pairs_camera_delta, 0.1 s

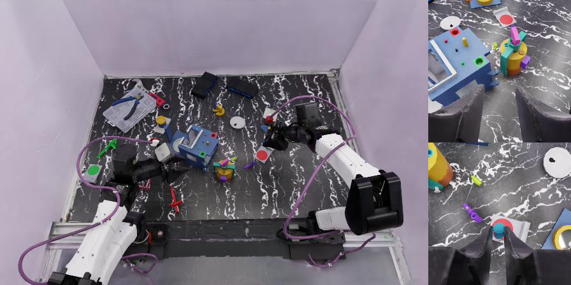R 187 -4 951, -74 3 67, 35 -84 42, 13. L -99 70 858, 88 -26 39, 43 78 -45, 35. Camera 962, -1 -50 -87

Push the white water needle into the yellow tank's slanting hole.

R: position x=-44 y=-14 z=-15 rotation rx=-3.0 ry=-12.0 rz=+1.9 grip=-13 | L: position x=+5 y=+4 z=-1 rotation rx=+0.4 ry=+1.8 rz=+1.0 grip=+1
